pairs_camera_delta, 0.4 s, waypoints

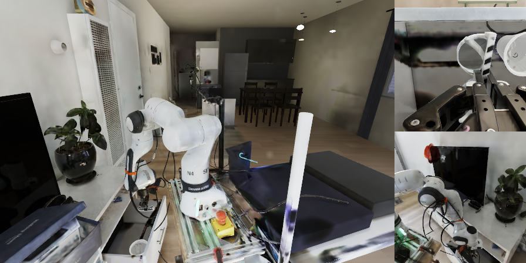R -344 515 1300, 6 96 28, -6 29 -96, 9. Camera 1247, 0 -95 -33

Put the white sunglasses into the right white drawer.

position x=-9 y=+51 z=+33 rotation rx=+0.2 ry=-0.4 rz=+0.4 grip=-9
